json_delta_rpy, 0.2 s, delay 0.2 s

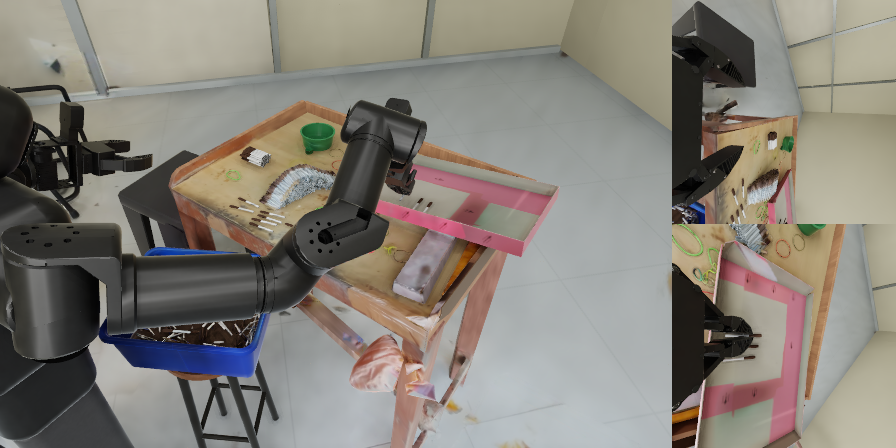R 689 -361 73, 62 -8 -78, 1 -99 11, 3. L 473 226 99, 94 -16 -31, -16 -99 3, 94. Camera -141 -671 695, 66 39 -64, 51 -86 0

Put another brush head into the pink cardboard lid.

{"right": {"position": {"x": 0.6, "y": -0.1, "z": -4.7}, "grip": 0.00}}
